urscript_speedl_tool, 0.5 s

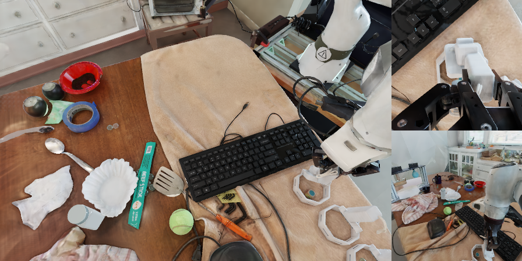R 350 527 162, 13 99 -6, 93 -14 -33, 28. Camera 638, 1 88 47, 100 -1 0

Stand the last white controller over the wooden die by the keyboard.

speedl(in_tool([-0.001, -0.001, 0.010, 0.00, 0.00, 0.00]), a=5)
rq_move(254)
